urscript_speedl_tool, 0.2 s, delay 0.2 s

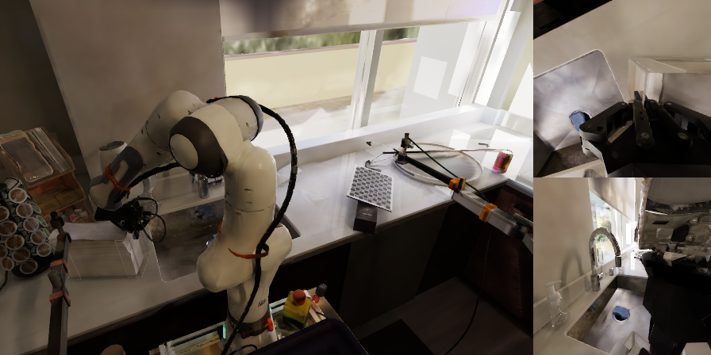R -446 746 829, -2 100 1, -100 -2 -4, 5. Camera 904, 0 53 85, 100 0 0

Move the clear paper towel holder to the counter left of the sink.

speedl(in_tool([-0.001, 0.001, -0.001, 0.00, 0.00, 0.00]), a=5)
rq_move(254)
